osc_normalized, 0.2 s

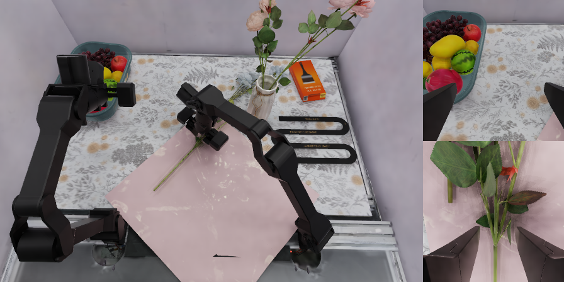R 330 51 41, 0 11 -99, -61 -79 -9, 34. L 358 311 267, 75 1 -66, 2 -100 0, 86. Camera -94 11 845, 46 0 -89, 3 -100 1

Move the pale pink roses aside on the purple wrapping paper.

[0.007, 0.003, -0.089, 0.000, 0.000, 0.000, 0.17, 0.000, 0.000, 0.000, 0.000, 0.000, 0.000, -1.00]
